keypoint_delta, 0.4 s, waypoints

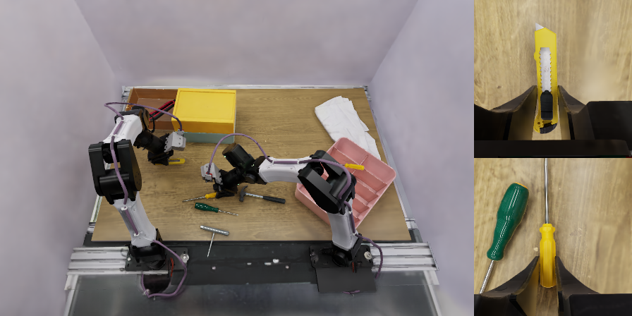R -75 941 390, -77 62 -17, -20 2 98, 17. L -262 908 513, 52 85 0, 3 -1 -100, 22. Camera 961, 0 87 50, 100 0 0

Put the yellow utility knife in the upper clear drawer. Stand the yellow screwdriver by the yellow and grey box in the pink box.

R543416475517529547529528514 L498396501511484604496480555
